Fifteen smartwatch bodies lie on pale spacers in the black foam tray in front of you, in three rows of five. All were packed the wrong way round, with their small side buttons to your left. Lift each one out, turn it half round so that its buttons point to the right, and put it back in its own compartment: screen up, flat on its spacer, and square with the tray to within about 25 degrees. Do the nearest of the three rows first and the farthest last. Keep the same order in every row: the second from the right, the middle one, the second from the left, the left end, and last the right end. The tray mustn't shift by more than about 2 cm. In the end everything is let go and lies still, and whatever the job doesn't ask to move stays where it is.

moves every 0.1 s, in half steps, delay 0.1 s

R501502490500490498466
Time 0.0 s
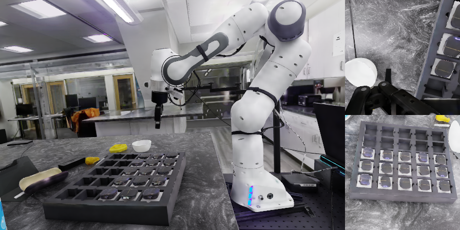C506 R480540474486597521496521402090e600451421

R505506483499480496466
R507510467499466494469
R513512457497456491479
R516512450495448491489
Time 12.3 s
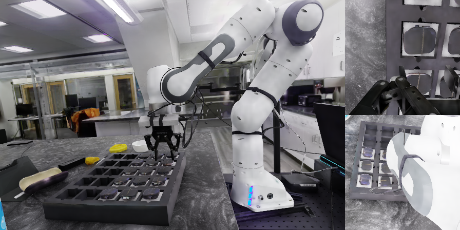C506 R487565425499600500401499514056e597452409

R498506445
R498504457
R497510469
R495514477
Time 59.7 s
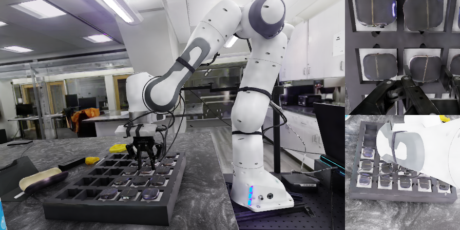C506 R470570421499600502402499518044e574445416

R501502492
R501502494
R501502496
hold
hold
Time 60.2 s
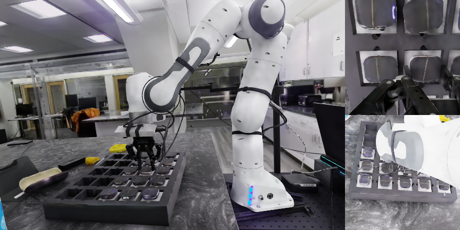C506 R470571420500600501402499519044e574445416

hold
hold
hold
R500496500498498500514
R500494500498498500512
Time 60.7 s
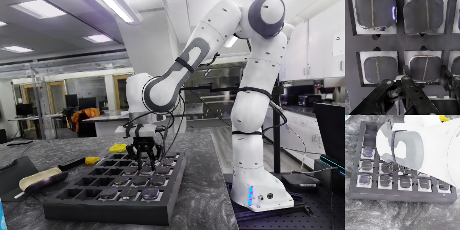C506 R470571420500600500402500520044e573445416

R500478500500498500512
R500460500
R499454478500494498500
R498450457500492498500
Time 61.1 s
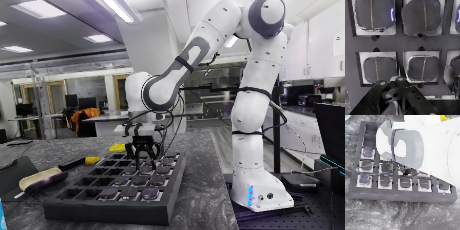C506 R470569419500600500402500520056e574445416

R496462431500490498500
R497474415500488500500
R498486419500490498500
R501498429500494498500
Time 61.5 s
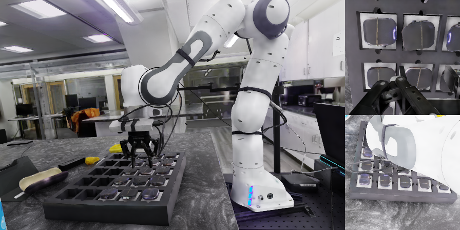C506 R468565411499600500401499514056e575446415

R500506443
R499512451499498496500
R497510465
R496514475
